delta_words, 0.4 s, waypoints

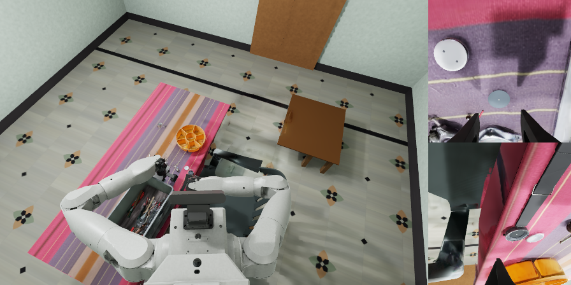R -90 1349 592, -4 86 52, -97 -16 19, 0. L -283 1385 615, 0 100 -1, -43 -1 -90, 34. Camera 1422, 2 84 54, 100 -3 0

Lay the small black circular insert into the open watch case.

R right 0 L right 5 down 28 tipaway 0 open 1
